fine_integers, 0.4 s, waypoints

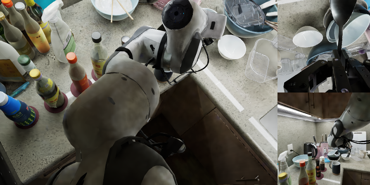R 647 -98 229, 45 -50 -74, 85 48 19, 10. Camera 156 201 853, 37 -8 -92, -4 -100 7
64710,-9798,22918,12944,20426,-2548,955

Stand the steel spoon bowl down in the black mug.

59515,-131,25026,7250,17634,-3884,2
